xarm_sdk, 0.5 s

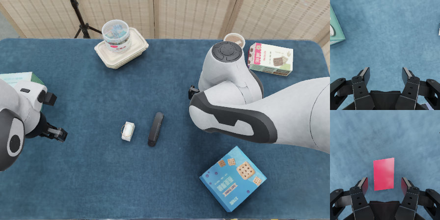R 551 -126 47, -2 -2 -100, -36 -93 2, 60. L 378 341 152, 0 0 -100, -16 -99 0, 58. Camera 227 -2 827, 36 2 -93, 8 -100 1
right.set_servo_cartesian([551.0, -126.4, 46.5, 178.8, 0.5, -20.8])
right.set_gripper_position(602)
left.set_servo_cartesian([378.4, 340.5, 151.9, 179.9, -0.2, -9.3])
left.set_gripper_position(580)

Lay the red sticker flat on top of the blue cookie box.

right.set_servo_cartesian([553.8, -125.2, 44.6, 180.0, 0.0, -20.0])
right.set_gripper_position(596)
left.set_servo_cartesian([378.5, 340.7, 151.9, 179.9, -0.2, -9.4])
left.set_gripper_position(578)
